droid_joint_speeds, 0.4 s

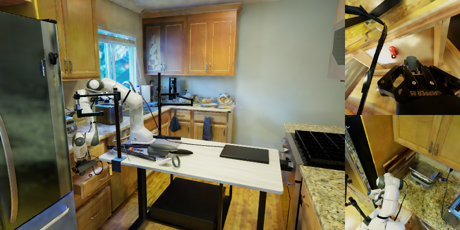R joints 29 58 27 -119 -87 128 150, 284 342 -196, 35 -33 -87, 41 90 -17, 33. Camera -934 1558 578, 36 -91 -20, -93 -37 0

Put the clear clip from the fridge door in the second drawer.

[0.00, 0.18, -0.19, 0.04, -0.33, 0.15, -0.11, 1.00]
